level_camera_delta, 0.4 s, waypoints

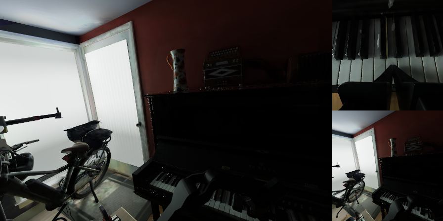R 338 612 491, 24 88 41, 84 2 -54, 0. Camera 630, -2 20 98, 99 10 0

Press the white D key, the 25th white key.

R499512500500500500500
